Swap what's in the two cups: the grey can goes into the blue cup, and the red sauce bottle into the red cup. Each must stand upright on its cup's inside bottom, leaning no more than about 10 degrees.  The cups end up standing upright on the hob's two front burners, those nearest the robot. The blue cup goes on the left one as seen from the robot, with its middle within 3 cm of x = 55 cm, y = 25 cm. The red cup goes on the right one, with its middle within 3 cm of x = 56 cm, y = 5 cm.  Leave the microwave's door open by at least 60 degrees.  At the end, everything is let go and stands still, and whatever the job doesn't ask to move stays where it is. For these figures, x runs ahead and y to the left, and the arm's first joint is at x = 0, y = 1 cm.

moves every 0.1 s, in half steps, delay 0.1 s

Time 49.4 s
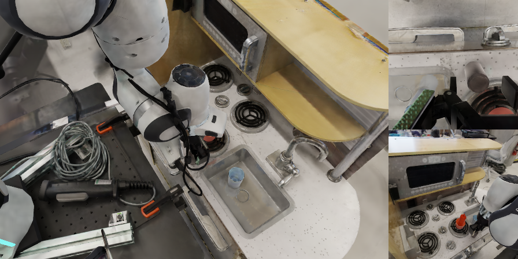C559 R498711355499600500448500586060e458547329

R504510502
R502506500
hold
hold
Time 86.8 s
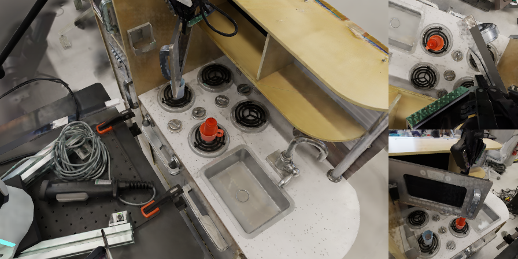C559 R493627390494600497416496554000e418512315

R438500509496464492500
R436500513496460492500
R454500509496468492500
R454500513498468492500
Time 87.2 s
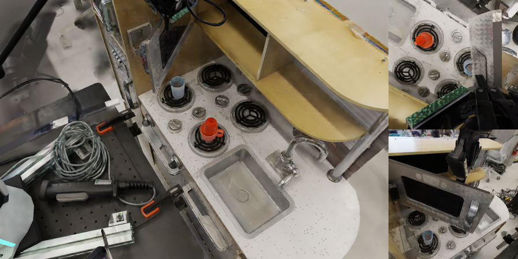C559 R484627393495600496408496540000e415511314

R460500515498468492500
R462502515498470492500
R468502517498474492500
R476502518496478492500
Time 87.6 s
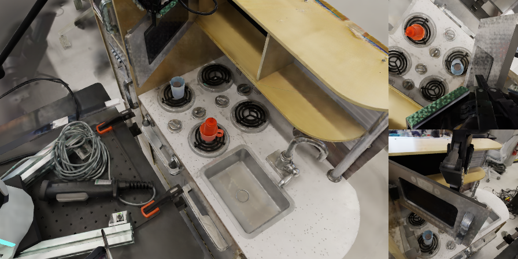C559 R476627397496600496403497524000e412510313

R484500514496480494500
R490500512496484494500
R492500508498486494500
R492500506498486494500
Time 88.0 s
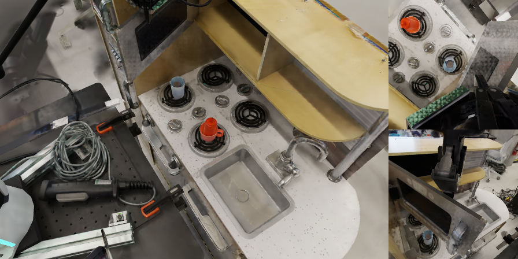C559 R472627400496600496401497515000e412510314

R490500504498486494500
R488500504498488494500
R490500502498490494500
R496500500498494492500
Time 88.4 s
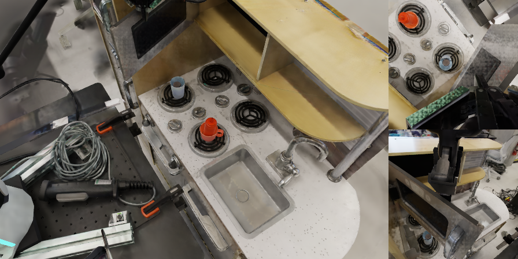C559 R471627401496600496401497510000e411510314

R500500496498496492500
R504500494498498492500
R504500494498500494500
R506500494498500494500
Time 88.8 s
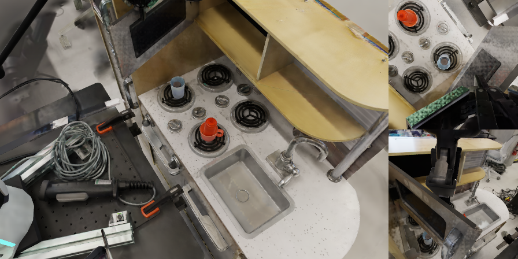C559 R470627401497600496400497508000e411510314

R504500496498500494500
R504500496
R502500496
hold
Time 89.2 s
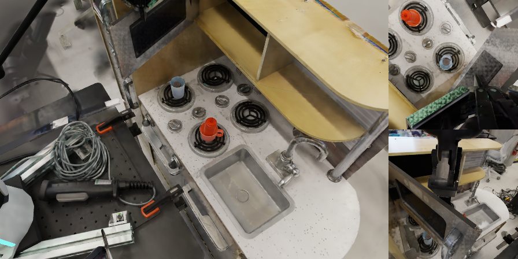C559 R470627401499600495400500506000e410510313

hold
hold
R510496488
R518492476
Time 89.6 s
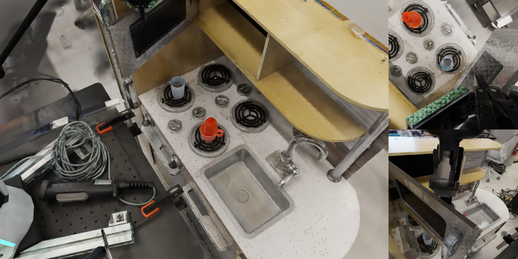C559 R470627400500600495400500508000e410510313

R533482463
R543474455
R553460443500496502540
R557450433498496502540
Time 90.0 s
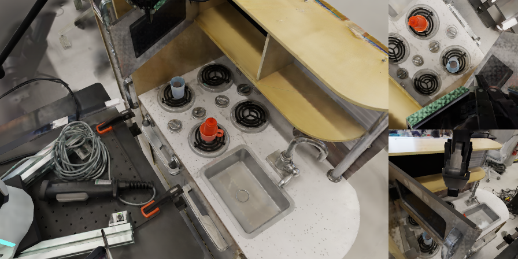C559 R476624396501600496401501510003e409509310

R551446433498494504540
R543444439498494504540
R529452455498494504540
R519462470498494504540
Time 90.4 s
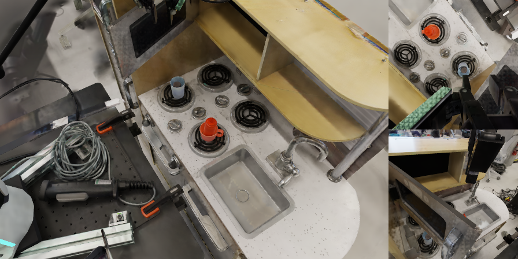C559 R484617387501600496401502511040e408508306

R508476484496492504540
R504486494496492504539
R504492496496492506529
R504494498496494506520
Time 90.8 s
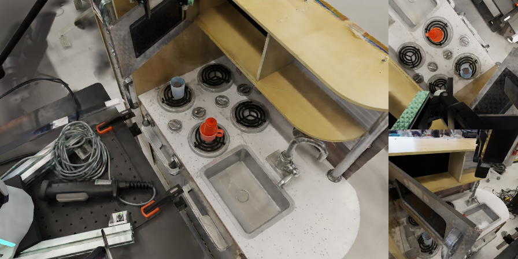C559 R485615385502600496401502510076e406508304

R504494498498494506511
R504494500498494504500
R506496502498496504500
R504498504
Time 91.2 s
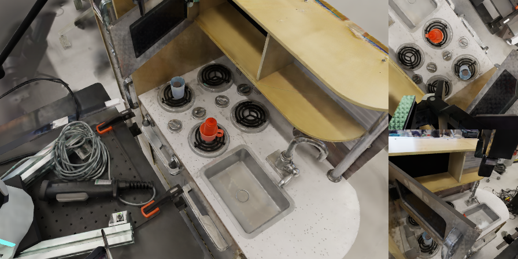C559 R485614384501600495400501509088e406508304

R502502506
R500506508
R498506506
R498504504
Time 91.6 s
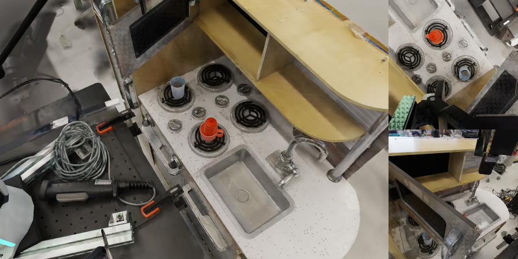C559 R485614384500600494400501508088e407508305

hold
hold
R496498502
hold
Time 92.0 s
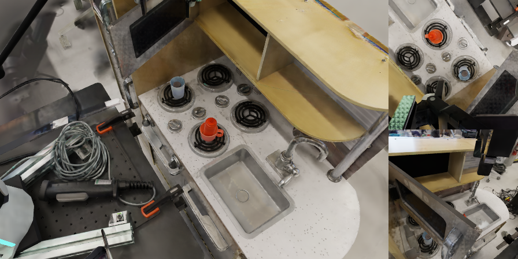C559 R485614385500600494400500508088e408508306

hold
hold
hold
hold
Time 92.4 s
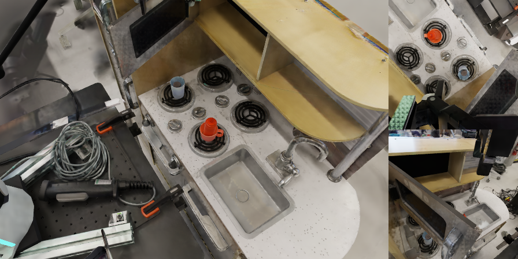C559 R485614385499600494400500508088e408508306

hold
hold
hold
hold
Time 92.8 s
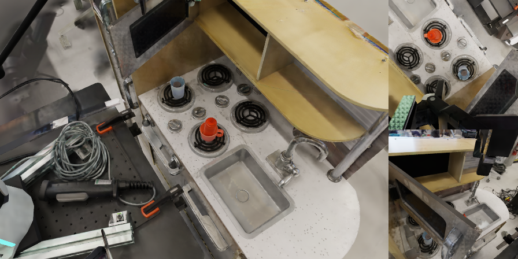C559 R485614385499600494400500508088e407508306

hold
hold
hold
hold
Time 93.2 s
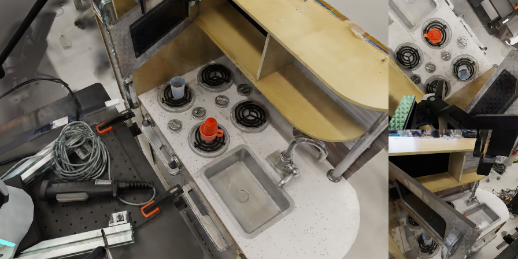C559 R485614385499600495400500508088e407508305

hold
hold
hold
hold
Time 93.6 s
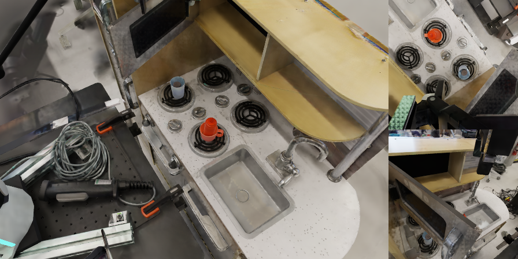C559 R485614385500600495400500508088e407508305

done
